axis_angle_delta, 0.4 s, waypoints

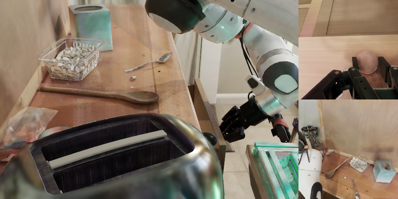R 144 -429 97, 67 -14 -73, 10 99 -10, 35. Camera 323 518 702, 2 -89 -45, -100 -3 0

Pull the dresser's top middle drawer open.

position: -2.6 -0.5 -0.5; rotation: -0.53 0.78 -0.34 1.5; gripper: 0.0
